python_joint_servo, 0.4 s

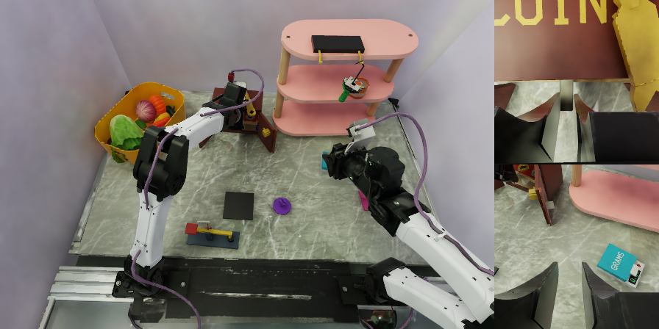R joints 21 53 35 3 0 0, 311 -180 217, 90 36 -26, 37 -93 1, 26. L joints -25 127 102 -20 -13 -13, 533 99 82, 71 -7 -70, -11 -99 0, 14. Camera -144 44 846, 55 1 -83, 2 -100 1
right.servo_j([0.368, 0.925, 0.608, 0.050, 0.008, -0.004])
right.gripper.move(0.026)
left.servo_j([-0.443, 2.225, 1.780, -0.357, -0.235, -0.219])
left.gripper.move(0.014)

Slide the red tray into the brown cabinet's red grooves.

left.servo_j([-0.448, 2.228, 1.785, -0.364, -0.251, -0.243])
left.gripper.move(0.025)
